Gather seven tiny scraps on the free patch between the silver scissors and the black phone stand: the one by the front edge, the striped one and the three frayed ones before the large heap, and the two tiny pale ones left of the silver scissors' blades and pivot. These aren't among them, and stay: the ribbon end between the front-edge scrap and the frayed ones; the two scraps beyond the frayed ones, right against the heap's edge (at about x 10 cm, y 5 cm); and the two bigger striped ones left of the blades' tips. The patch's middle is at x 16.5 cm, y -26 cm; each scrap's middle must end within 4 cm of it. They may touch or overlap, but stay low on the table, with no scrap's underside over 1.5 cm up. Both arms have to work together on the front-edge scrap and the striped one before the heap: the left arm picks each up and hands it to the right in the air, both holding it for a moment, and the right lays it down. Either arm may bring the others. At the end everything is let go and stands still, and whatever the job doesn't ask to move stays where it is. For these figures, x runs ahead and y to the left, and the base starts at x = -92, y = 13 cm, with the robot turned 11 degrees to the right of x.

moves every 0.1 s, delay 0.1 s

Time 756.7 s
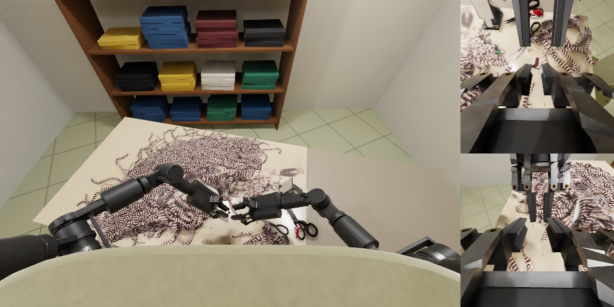C550 R500703335421560510513501599032e597630266 L493709338560580492487500401016e403617290 E500550

R498503503
R498503503500499500500
R498503503
R498502503
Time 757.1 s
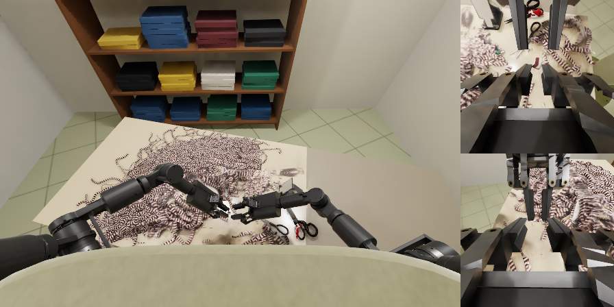C550 R500704337421561510512500599032e596629267 L493709338560580492487500401016e403617290 E500550

R497502502
R497502501
R497503501
R496503501
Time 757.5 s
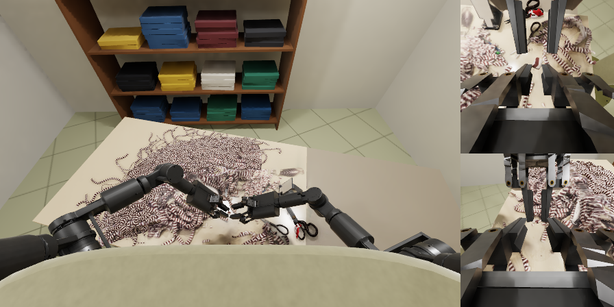C550 R499705337421560509512501599032e594628269 L493709338560580492487500401016e403617290 E500550

R496503501
R498502500
hold
hold
